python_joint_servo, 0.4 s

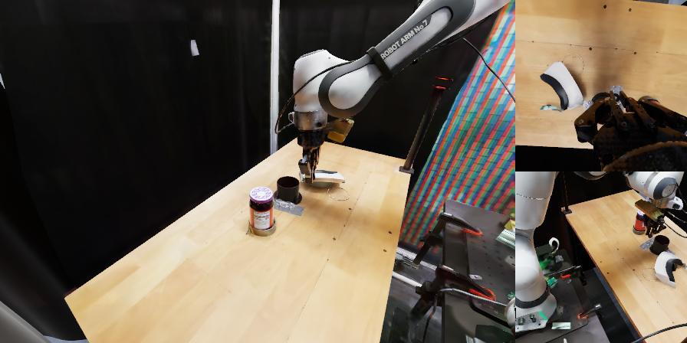R joints 1 24 12 -109 -6 127 7, 583 125 124, -12 -3 -99, -16 99 -1, 20. Camera 351 655 486, 56 -65 -52, -77 -64 -1
arm.servo_j([0.020, 0.422, 0.207, -1.909, -0.112, 2.223, 0.115])
arm.gripper.move(0.020)

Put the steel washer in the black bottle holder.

arm.servo_j([0.012, 0.533, 0.192, -1.753, -0.134, 2.269, 0.074])
arm.gripper.move(0.000)
